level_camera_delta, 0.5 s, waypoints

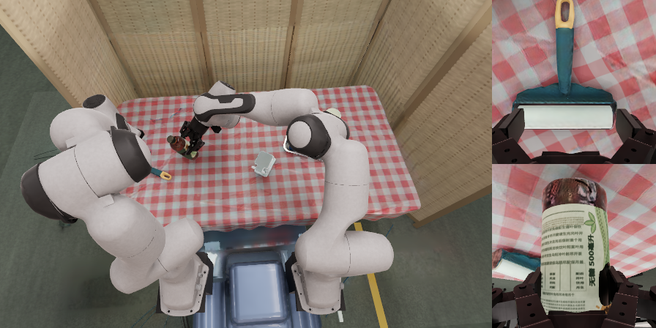R -269 1002 616, -59 70 -40, 55 0 -83, 55. L -468 976 562, 0 100 -1, -39 -1 -92, 85. Camera 1120, 0 88 47, 100 0 0

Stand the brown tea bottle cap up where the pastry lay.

R469501505478500532460 L500500500500500500499
